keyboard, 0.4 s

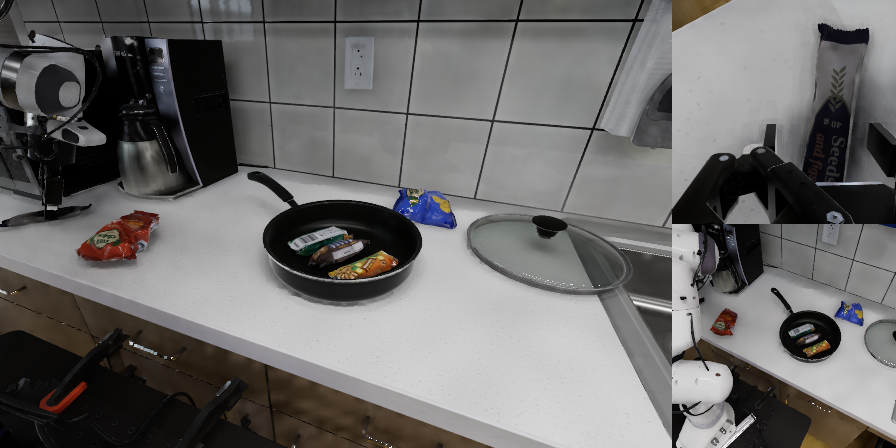R -619 323 645, -29 94 -16, -64 -7 76, 69. Camera 347, 1 47 88, 100 -2 0

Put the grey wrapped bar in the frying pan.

> a1 x62
